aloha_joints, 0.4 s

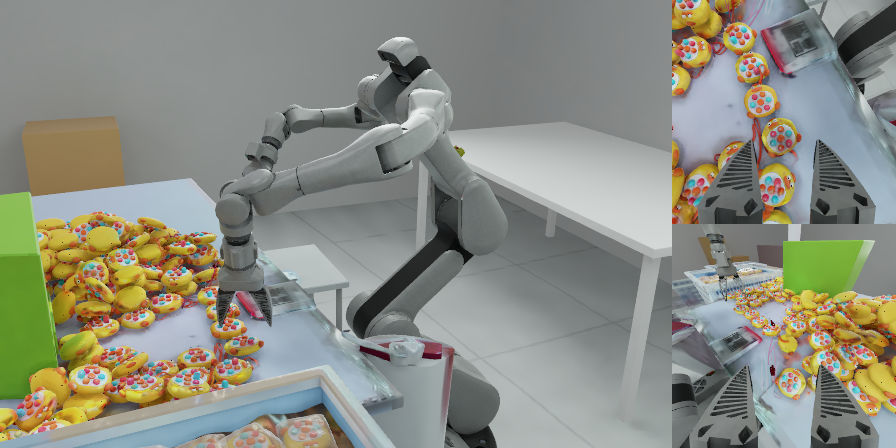R joints -106 -51 51 -126 36 -30 53, 387 -320 177, 52 56 -64, 73 -68 0, 117. L joints -38 57 107 -85 -15 3 -70, 520 247 93, -8 -21 -97, -94 35 0, 107. Base. Camera 826 1662 862, -33 -88 -34, -94 35 0
[-0.667, 0.996, 1.862, -1.486, -0.268, 0.051, -1.228, 0.89, -1.856, -0.889, 0.899, -2.200, 0.629, -0.527, 0.928, 0.97, 0.000, 0.000, 0.000]

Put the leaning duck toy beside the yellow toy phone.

[-0.802, 1.298, 1.926, -1.793, -0.425, 0.260, -1.137, 0.90, -1.856, -0.889, 0.899, -2.200, 0.629, -0.527, 0.928, 0.99, 0.000, 0.000, -0.001]
